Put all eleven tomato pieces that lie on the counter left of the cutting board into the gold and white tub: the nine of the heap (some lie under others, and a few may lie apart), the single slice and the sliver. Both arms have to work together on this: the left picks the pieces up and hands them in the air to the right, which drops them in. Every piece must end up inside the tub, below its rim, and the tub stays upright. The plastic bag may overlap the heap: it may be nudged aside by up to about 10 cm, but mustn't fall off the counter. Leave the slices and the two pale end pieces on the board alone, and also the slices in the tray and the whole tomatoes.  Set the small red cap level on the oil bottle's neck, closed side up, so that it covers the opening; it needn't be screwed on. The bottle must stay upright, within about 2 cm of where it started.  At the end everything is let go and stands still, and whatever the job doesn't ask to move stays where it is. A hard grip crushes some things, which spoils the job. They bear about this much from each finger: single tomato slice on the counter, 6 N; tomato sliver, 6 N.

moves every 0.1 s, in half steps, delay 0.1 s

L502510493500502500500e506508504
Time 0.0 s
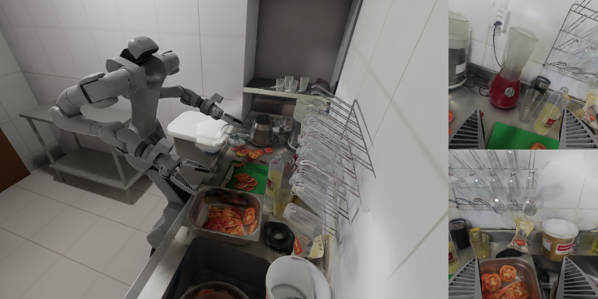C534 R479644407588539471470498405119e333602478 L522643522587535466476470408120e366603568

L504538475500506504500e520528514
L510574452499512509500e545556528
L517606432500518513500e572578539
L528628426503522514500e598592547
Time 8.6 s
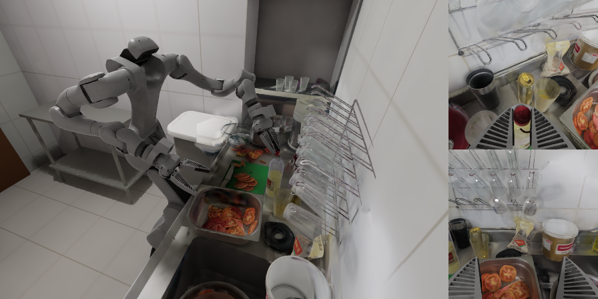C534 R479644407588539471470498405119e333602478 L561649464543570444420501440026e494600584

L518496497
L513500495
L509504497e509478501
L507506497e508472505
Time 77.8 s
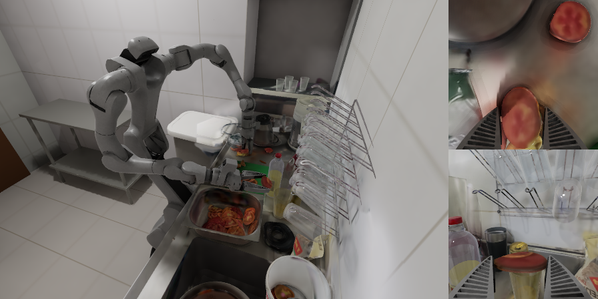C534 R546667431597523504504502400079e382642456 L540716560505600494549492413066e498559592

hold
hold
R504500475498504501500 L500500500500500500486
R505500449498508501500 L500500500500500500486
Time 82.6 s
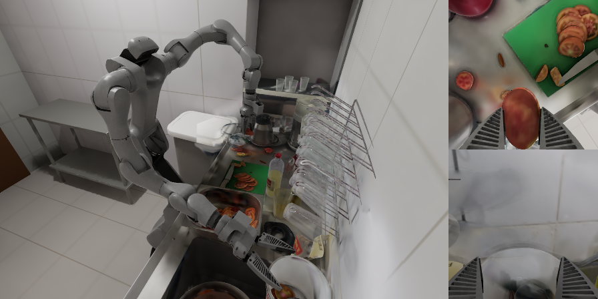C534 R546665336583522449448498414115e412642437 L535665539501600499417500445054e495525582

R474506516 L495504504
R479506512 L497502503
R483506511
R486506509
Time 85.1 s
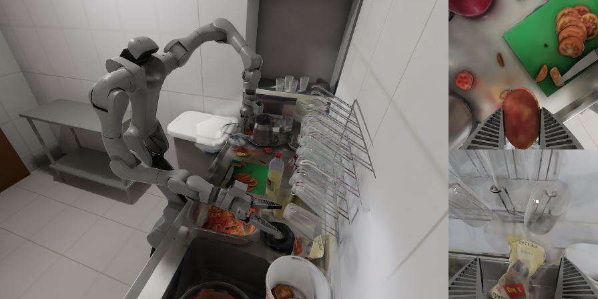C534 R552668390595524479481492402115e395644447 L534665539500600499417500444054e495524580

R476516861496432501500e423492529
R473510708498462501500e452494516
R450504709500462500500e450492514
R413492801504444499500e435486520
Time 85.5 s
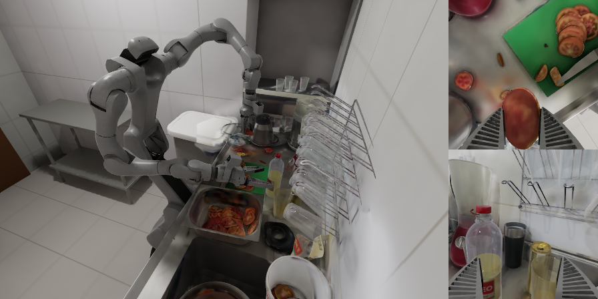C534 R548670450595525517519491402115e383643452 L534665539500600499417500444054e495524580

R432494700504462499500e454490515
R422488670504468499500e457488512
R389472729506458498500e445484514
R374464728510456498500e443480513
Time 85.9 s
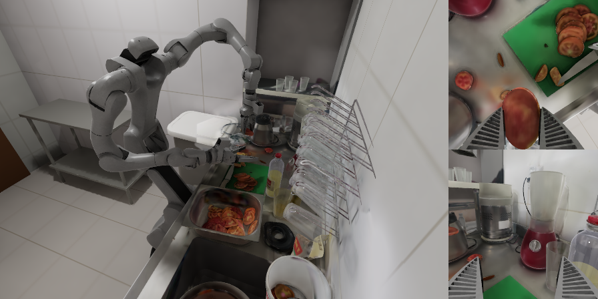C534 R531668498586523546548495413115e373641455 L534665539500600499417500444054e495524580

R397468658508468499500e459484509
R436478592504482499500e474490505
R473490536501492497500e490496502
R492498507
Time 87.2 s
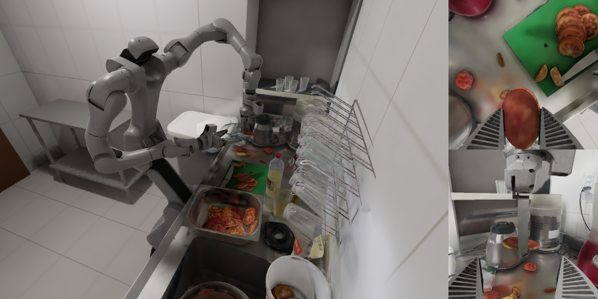C534 R513662527575519564565498424115e367639450 L534665539500600499417500444054e495524580

hold
hold
hold
hold
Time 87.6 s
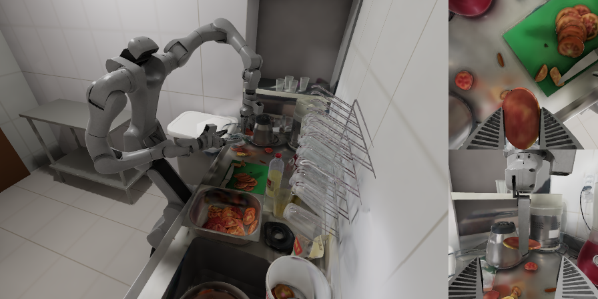C534 R513662527575519564565498424115e367640448 L534665539500600499417500444054e495524580

hold
hold
R518504513503502503488
R536506527507502506488
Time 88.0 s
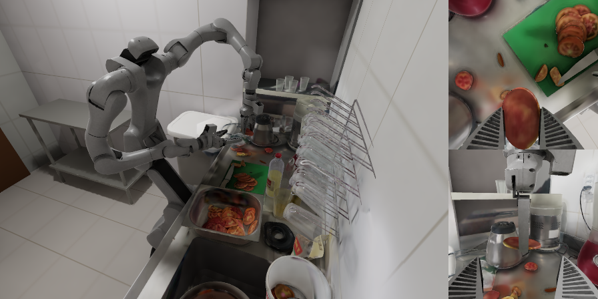C534 R513662528575519564565499424112e368640448 L534665539500600499417500444054e495524580

R544508533507502506495
R548506531507502506500
R549506533508502505500
R547506534508502505500
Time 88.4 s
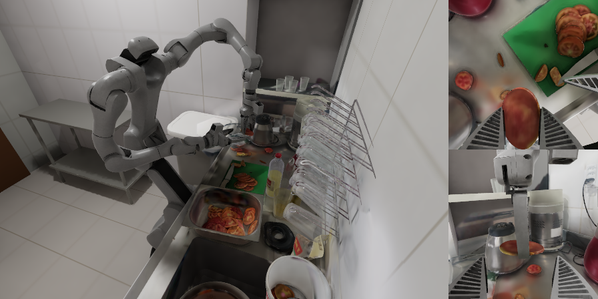C534 R521664534575520564564506423102e376641454 L534665539500600499417500444054e495524580

R544504533506502504500
R544502533506502504500
R538504528505502502500
R532504524
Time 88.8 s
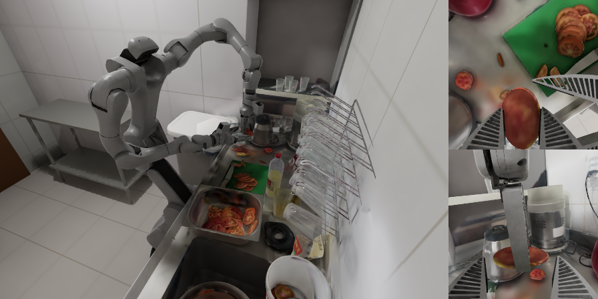C534 R529666541575520564563511423102e384642460 L534665539500600499417500444054e495524580

R523498517
R518496513
R511496507500500500483
R505496502500500500483
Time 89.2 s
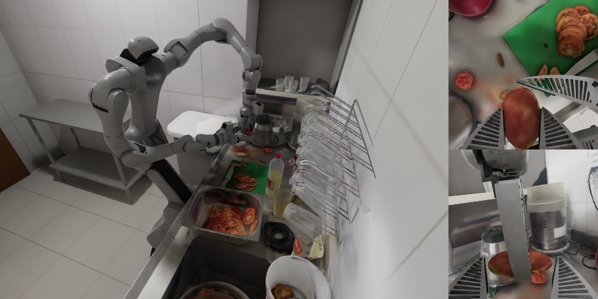C534 R533666544575520563562512423097e389641463 L535665539500600499417500444054e495524580

R502498499500500500493
hold
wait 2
R500498500500500500506 L498500501500500500515
L498500501500500500515
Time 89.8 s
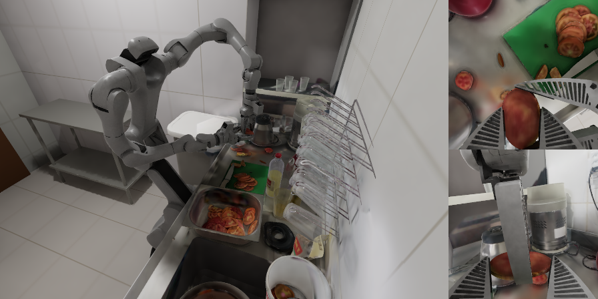C534 R534666544575520564562512423089e389641463 L535665539500600499417500444057e495524580

L500500500500500500509
hold
hold
hold
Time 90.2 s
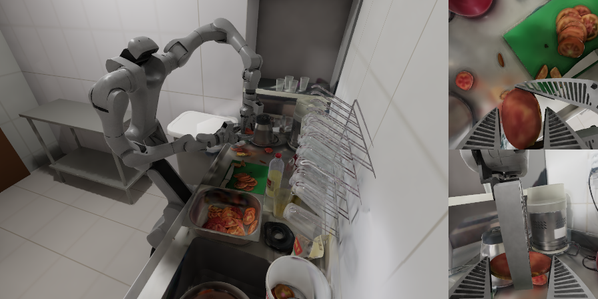C534 R534666544575520564562512423089e389641463 L535665539501600499417500444068e495523581

hold
L500476500
L500452500
R503502473500504500500 L500458504
R506502447500508500500 L501474508
R503504435498510501500 L503484514
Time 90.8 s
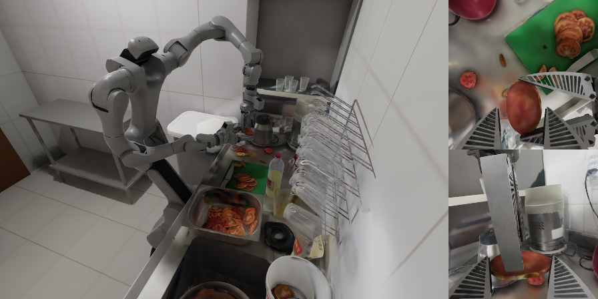C534 R535665541576519562561512422089e388641462 L535659540501600499417500444068e493521582

R502504435498510501500 L506486517
R503506435501512502500 L505490519502498499500e494492500
R503506435501512502500 L506494521e494492502
R502504435498510501500 L503516514500490500500
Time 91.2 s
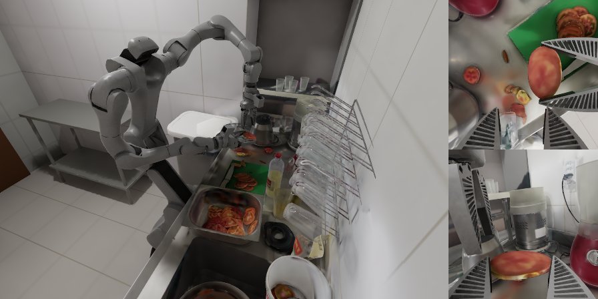C534 R536665527581520556555511417089e385642459 L535657544500600500417500444068e491521583

R503504435498510501500 L499544513499484498500
R503506435499510503500 L492558512500484500500
R502506435499512503500 L488560507498484501500
R503504435500512500500 L486562507498484501500e513550523
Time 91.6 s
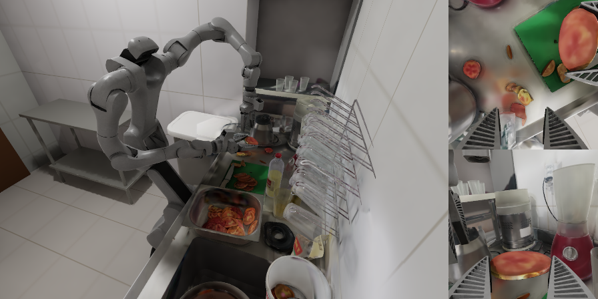C534 R538666514584521549548510413089e382642457 L535665546501600500423501436068e493524585

R502504435500510500500 L488562507498484501500e510556526
R503500435500510500500 L480564510499484503500
R503498435500512500500 L483564511501484502500
R503502435498512501500 L486562509500484500500
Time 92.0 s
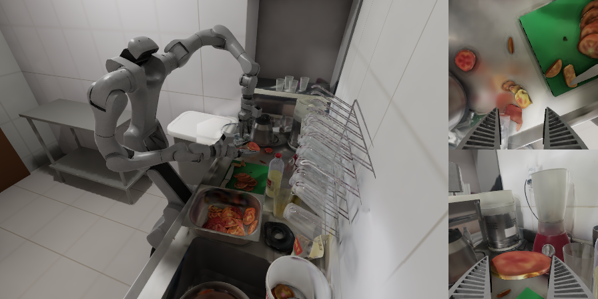C534 R539666500588521543541510410089e379642455 L532677548501600500430501429068e495533588

R504502437498510501500 L489564511500484500500e508550516
R504504437498510501500 L486562509499484503500e506552517
R503504435500510500500 L478568515500484504500
R504504441501510502500 L483562513501486502500
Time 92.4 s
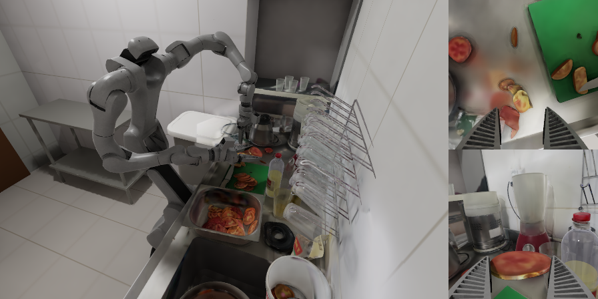C534 R540666487591522535534509406089e377642454 L530689550501600500438500422068e497541590

R503500452500508500500 L490548508500488500500
R502500461500508500500 L492538507500490500500
R500500477 L496524506500494500500
R499498481 L497516503500494500500
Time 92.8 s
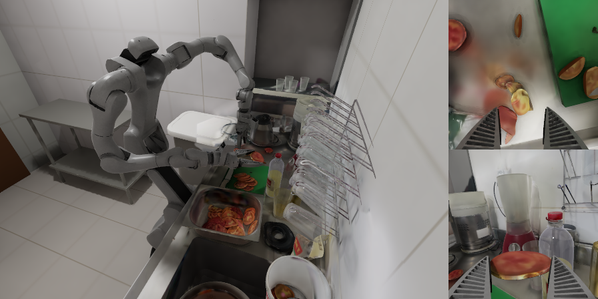C534 R541667478593523530529509405089e377642453 L528698551501600500443500418068e498546589

R502500478500504500500 L499514503
R501500480 L500514504
R500500483 L501512504500496500500
R501500485500502500500 L503508501
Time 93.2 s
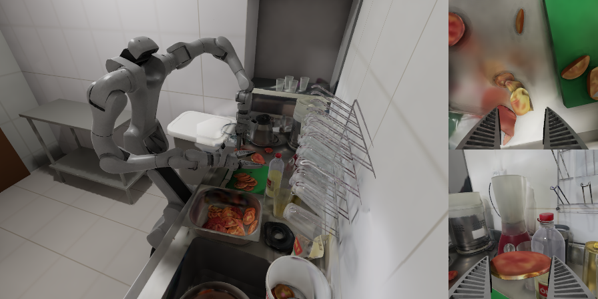C534 R542666474593522529527508404089e377642453 L528700552501600500445500416068e499548589

R500500487 L502508499
R500502487500504500500 L502506499
R500502487 L500506500500496500500
R500500489 L502506499
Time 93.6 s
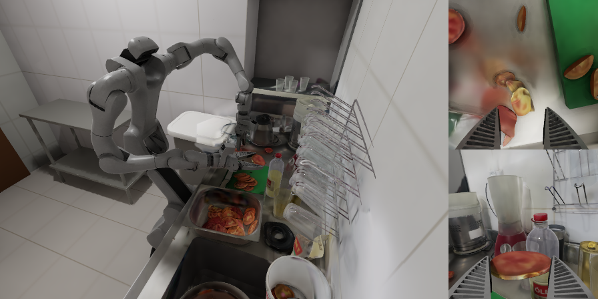C534 R542666471594523527526508404089e377642452 L528702552500600500446500416068e499548589

R500500494 L502504499
R499500498
hold
hold
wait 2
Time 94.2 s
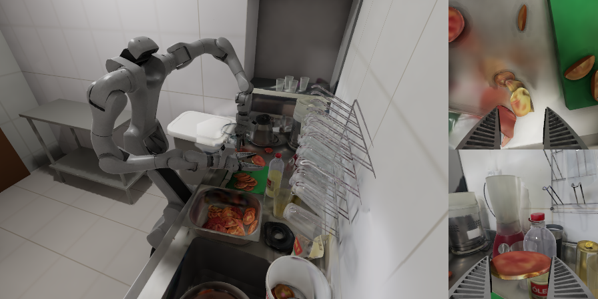C534 R542667470594523526525508404089e377642452 L527702552500600500447500415068e499549589

hold
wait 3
R503500473500504500500 L503520501493500503476
R505500449498508501500 L505540502486498507476
R506500440498510501500 L503546509490498508491
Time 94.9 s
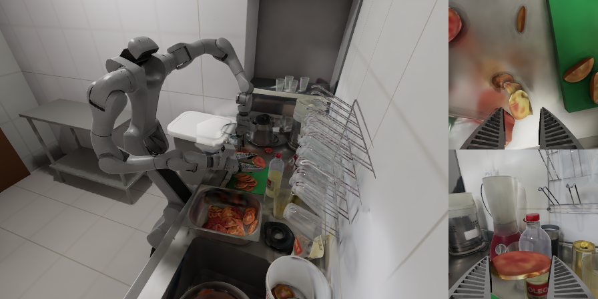C534 R542666466594523525523508403089e377642452 L528705551499600496448496415048e500550588

R506500440498510501500 L502544510495500504500
R505502445498510501500 L498536505
R504502454500508500500 L495526504
R503502463501506502500 L499518503
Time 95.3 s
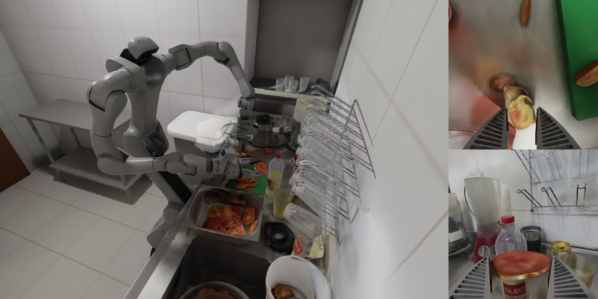C534 R544666455596523518517507402089e377642451 L529712552496600492449491414044e502554586

R502502478 L501510502
R503500484500504500500 L501508502
R504498482 L500506500
R503498480498504501500 L500506500
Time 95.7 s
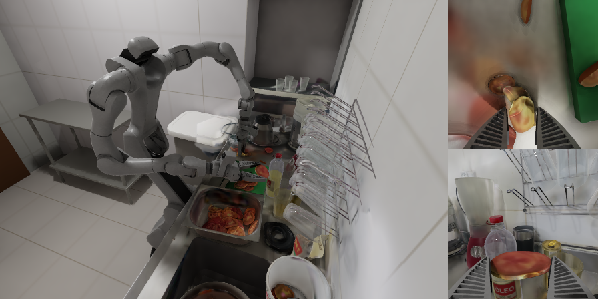C534 R544667450596523515514507401089e377642450 L529714552496600492449491415044e503555585

R503498484
R503498484 L501504502
R503500486500502500500
R502500489 L500502500
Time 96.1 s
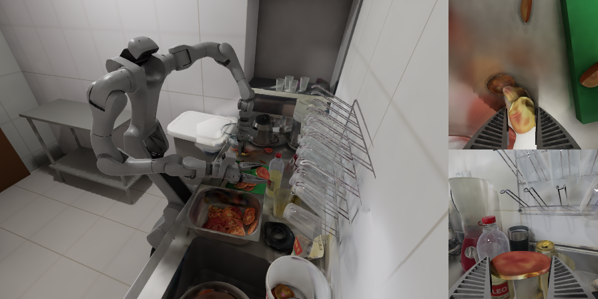C534 R544667447596523514512507401089e378642450 L528715552496600492449491415044e504556584

R504500488500504500500 L502502499
R503498490 L502502499
R502498495
hold
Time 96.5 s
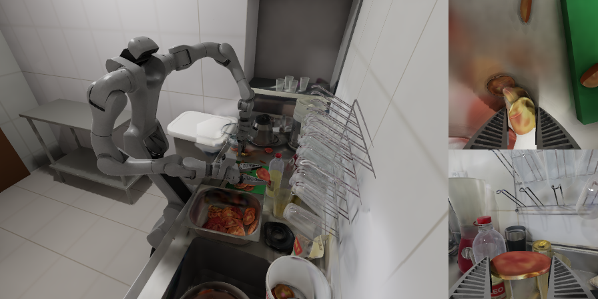C534 R544667445596523512511507401089e378642450 L529715552496600492448491415044e504556584

hold
hold
hold
L500502500
L500504500
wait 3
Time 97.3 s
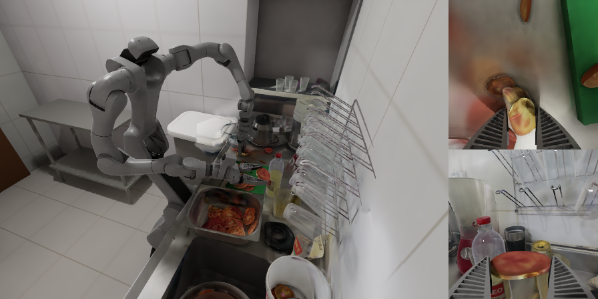C534 R545667444597523512511507401089e378643450 L529716552496600492448491415044e504556584

hold
hold
L500500500
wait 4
R504500475500504500500 L500500500500500500490
R505500449498508501500 L500500500500500500490
R505502438498510501500 L498500501500500500495
R506504440500510500500
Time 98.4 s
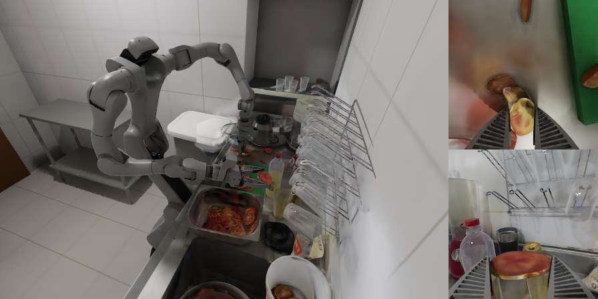C534 R545666437597523508507505400089e379643449 L529716552496600492448491415037e504556584

R506504440501510502500
R507500440500510500500
R506502440500510500500 L500474500
R505500438502510499500 L500450500
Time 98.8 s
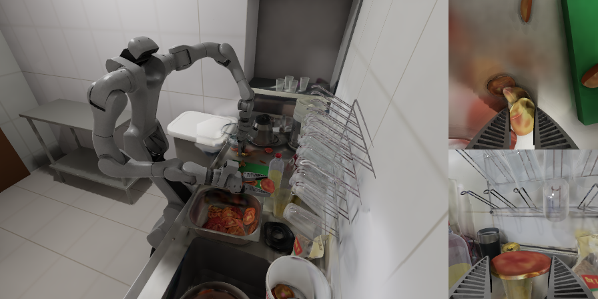C534 R547667425597524500499504400089e382643448 L529715552497600492448491415036e503556584

R507496440502510499500 L501432497500502500500
R507498440500510500500 L504426492502504499500
R505502466 L504452492
R504504475502504499500 L503454486500508500500
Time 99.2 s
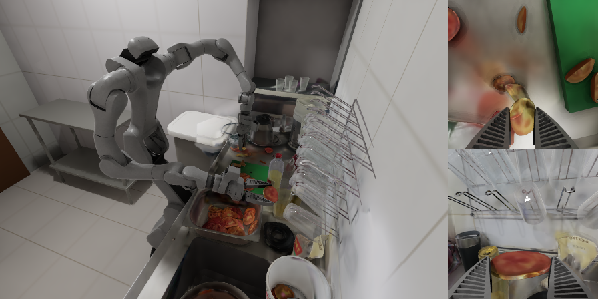C534 R548666413597523493492503400089e384644446 L530703552497600493446492416036e499549589

R503504467502504499500 L502440482503512501500
R502498461500506500500 L509428478504516499500
R504496477 L506450483502510499500e493478503
R504502475500504500500 L504450483502510499500e493480503
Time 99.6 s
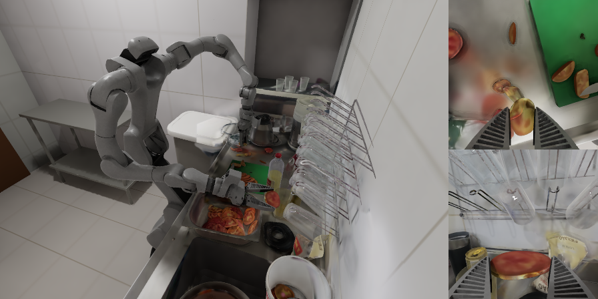C534 R549667406597523490489503401089e386644445 L531692548498600494440494421036e498544589

R502504465501506502500 L500442483504514499500
R502500461500506500500 L506430476504516499500
R504502475 L504450483502510499500
R503502473502504499500 L503450484504510499500
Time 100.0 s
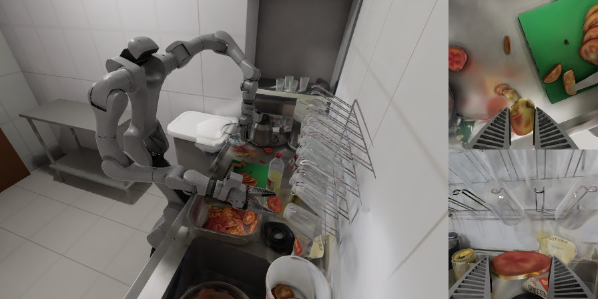C534 R549667400596524486485502401089e388644444 L533681545499600496433497426036e497538588

R504498464502506499500 L501438480504514499500
R504498460502506499500 L509432478504516499500
R505500451500508500500 L504442482502514499500
R506500442500510500500 L501450485502512499500
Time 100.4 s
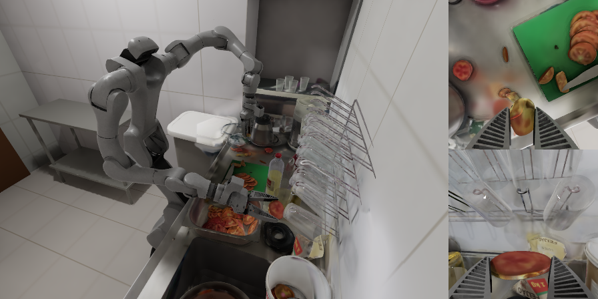C534 R550667392595524482481502402089e391644443 L535670541501600499426499432036e496532586

R507500438500510500500 L499470492502506499500e497466480
R507500438500510500500 L497488497e501472478
R507500440500510500500 L502492493
R507498440500510500500 L498496494
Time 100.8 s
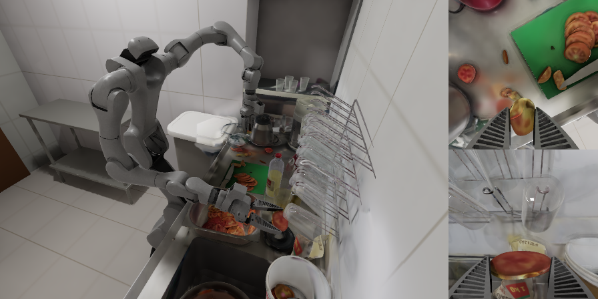C534 R551667379594524475474501404089e395644440 L535665540501600500424501435036e495527583

R507498438499510498500 L494500496
R509498437499510498500 L495500498
R508496435500510500500 L495500498e500490489
R508494435500510500500 Le500488489
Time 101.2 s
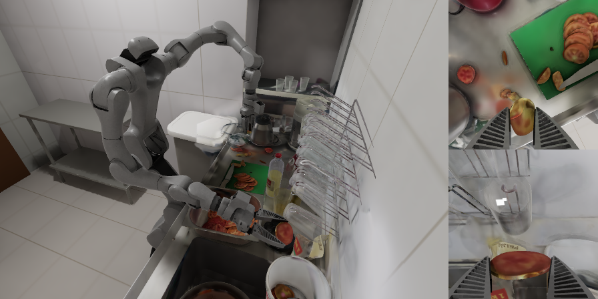C534 R553668366592524468467500406089e401644438 L535665540501600500424500435036e495526583

R507500438500510500500 L502496495
R507502438500510500500
R508496435499510498500
R508494435499510498500
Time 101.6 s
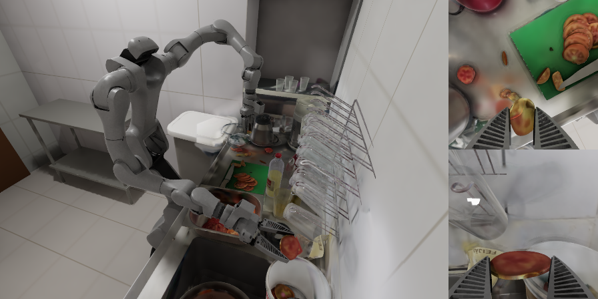C534 R554668353589524461460500408089e407643434 L535665539501600499424501435036e495525582

R508494435499510498500
R508492435499510498500
R507494433497510499500
R507494433497510499500
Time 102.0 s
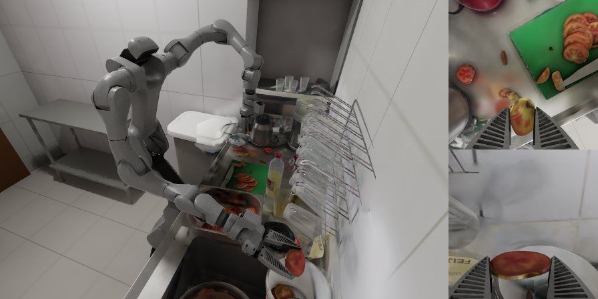C534 R555668340586524455453499411089e413641430 L535665539501600500424500435036e495525582

R506494440497510499500
R505492449497508499500
R502494471499504498518
R500494489500502500518
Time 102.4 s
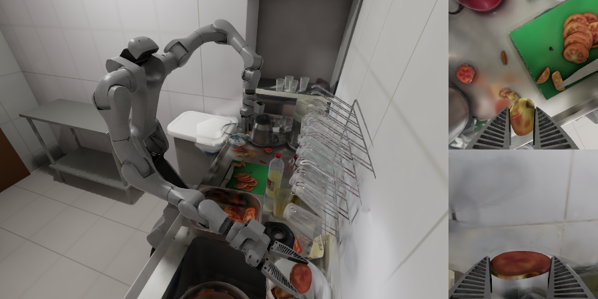C534 R556668330583523449448498414093e419639427 L535665539501600500424500435036e495525582

R501496497500500500511
R499498498
hold
hold
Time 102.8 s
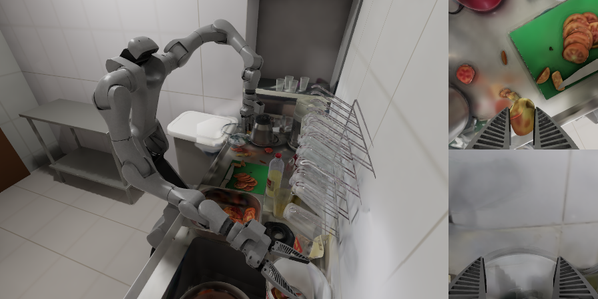C534 R556667329583523449448498415106e419639427 L535665539501600500424500435036e495525582

hold
R474498516
R450496531
R443506536
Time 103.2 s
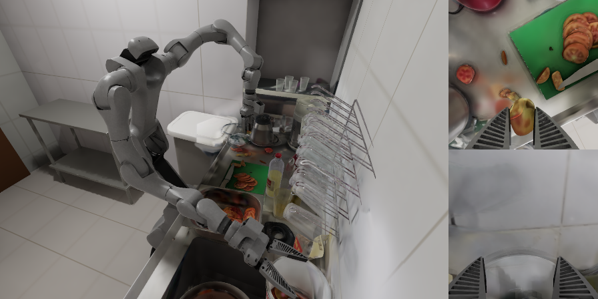C534 R554665331583522449448498414106e416640428 L535665539501600500424500435036e495525582

R460510525
R467508521
R469504520
R471504519
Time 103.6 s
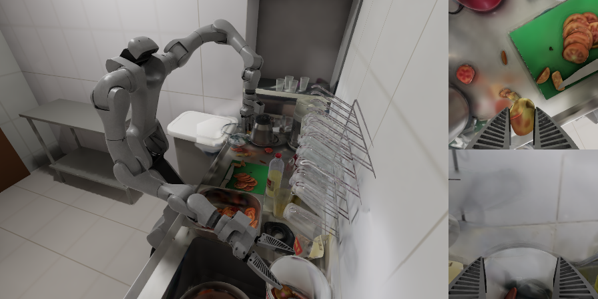C534 R546665336583522449448498414106e407643432 L535665539501600499424500435036e495525582

R476504515
R479504512
R483506511
R486506509
